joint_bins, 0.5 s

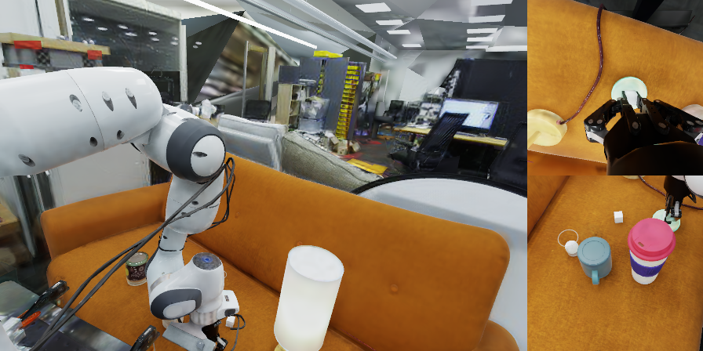R joints -20 76 6 -116 23 194 -41, 391 -119 22, 0 1 -100, 1 100 1, 24. Camera -60 -426 791, 88 34 -34, 38 -92 8

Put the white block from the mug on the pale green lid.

128 128 128 128 128 129 128 133
